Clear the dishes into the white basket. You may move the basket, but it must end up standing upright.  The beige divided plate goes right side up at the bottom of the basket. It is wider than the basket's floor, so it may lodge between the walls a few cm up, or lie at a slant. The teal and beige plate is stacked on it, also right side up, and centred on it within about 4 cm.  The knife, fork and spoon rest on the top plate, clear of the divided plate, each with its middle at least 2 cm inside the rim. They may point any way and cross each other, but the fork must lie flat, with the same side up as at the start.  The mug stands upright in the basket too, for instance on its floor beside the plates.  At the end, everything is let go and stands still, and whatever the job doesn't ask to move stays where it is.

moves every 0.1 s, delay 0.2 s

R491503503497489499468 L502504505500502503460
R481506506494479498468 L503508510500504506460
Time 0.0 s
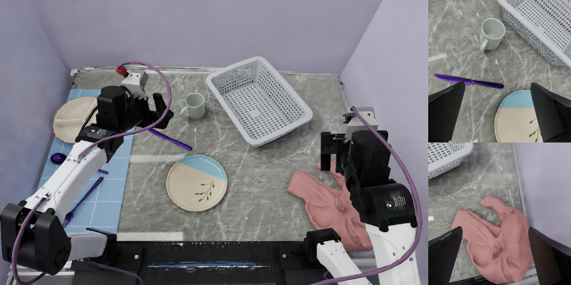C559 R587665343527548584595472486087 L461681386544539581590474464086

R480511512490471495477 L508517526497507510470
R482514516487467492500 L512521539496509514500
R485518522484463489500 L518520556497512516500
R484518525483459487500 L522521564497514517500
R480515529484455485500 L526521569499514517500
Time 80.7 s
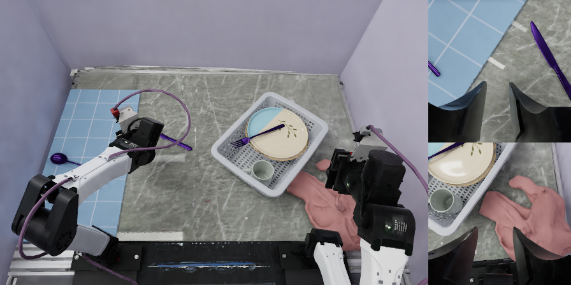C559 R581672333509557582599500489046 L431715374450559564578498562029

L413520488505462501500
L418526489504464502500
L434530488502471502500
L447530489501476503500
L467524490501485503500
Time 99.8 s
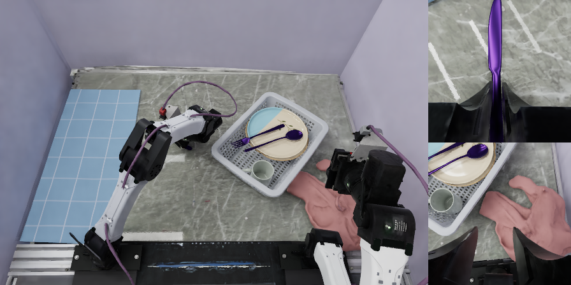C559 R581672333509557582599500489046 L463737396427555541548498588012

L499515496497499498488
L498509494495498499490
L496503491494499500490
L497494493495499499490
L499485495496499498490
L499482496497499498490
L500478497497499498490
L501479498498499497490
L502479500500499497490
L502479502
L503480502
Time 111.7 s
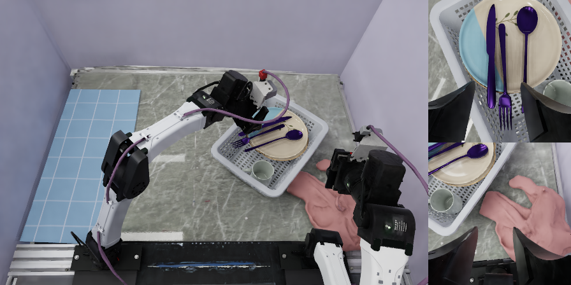C559 R581672333509557582599500489046 L536693388575557535542500409060

L500505500
L500503500
hold
hold
hold
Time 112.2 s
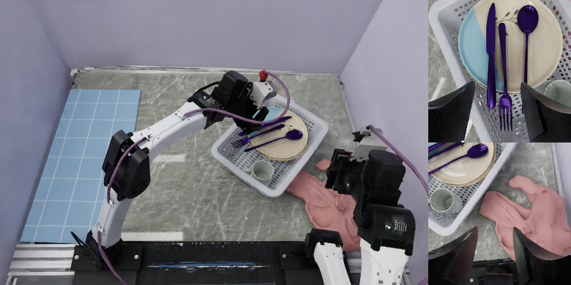C559 R581672333509557582599500489046 L536694388574557535542500409060

hold
hold
hold
hold
hold
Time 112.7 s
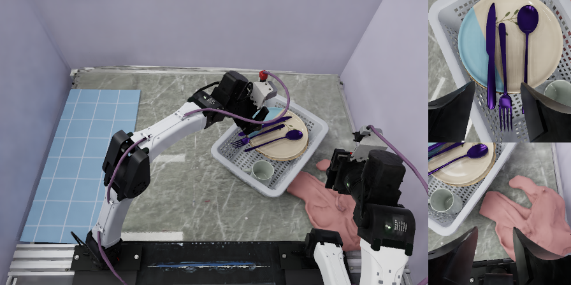C559 R581672333509557582599500489046 L536694388574557535542500409060

hold
hold
hold
hold
hold
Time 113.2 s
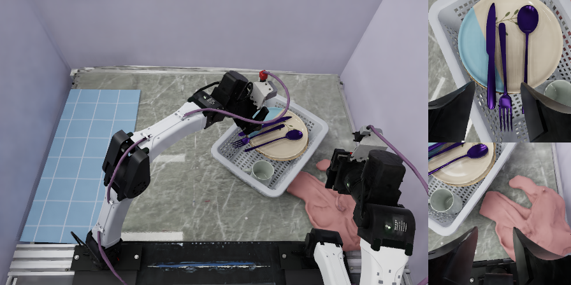C559 R581672333509557582599500489046 L536694388574557535542500409060

done
